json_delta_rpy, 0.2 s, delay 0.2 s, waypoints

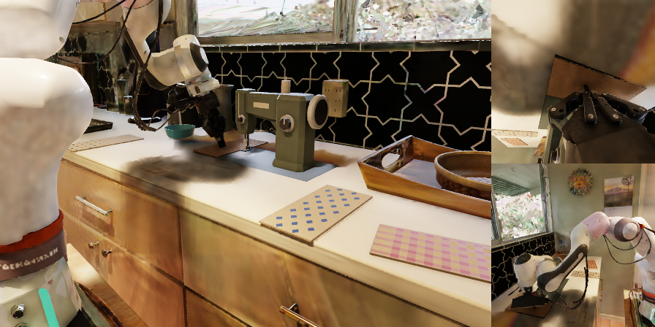R 627 308 19, 17 -29 -94, 89 45 2, 0. Camera -74 -563 293, 65 70 -29, 73 -68 0

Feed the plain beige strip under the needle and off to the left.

{"arm": {"position": {"x": -77.5, "y": -10.0, "z": -20.0}, "rotation": {"roll": 7.3, "pitch": 5.2, "yaw": -1.0}}}
